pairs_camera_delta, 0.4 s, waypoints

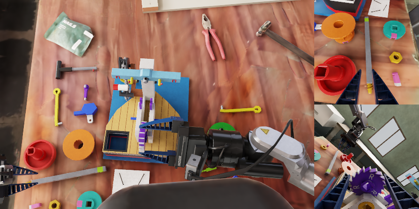R -31 86 616, -100 -8 3, 5 -88 -48, 71. L -347 207 706, 70 14 70, 16 92 -35, 23. Camera 775, 0 -37 -93

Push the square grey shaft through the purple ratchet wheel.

R: position x=+1 y=-3 z=+8 grip=-15 | L: position x=+0 y=+0 z=+0 grip=-1
